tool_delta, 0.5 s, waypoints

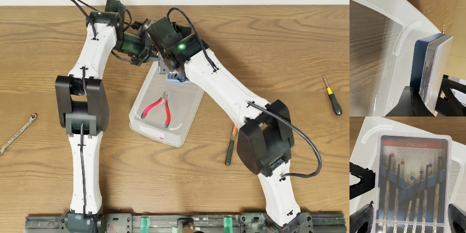R 18 767 430, 3 89 45, 100 -2 -3, 70. L -27 784 463, 87 50 -3, 50 -86 2, 0. Camera 898, 0 95 32, 100 0 0

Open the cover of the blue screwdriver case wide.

R501500499500500500515 L505499498500501503500
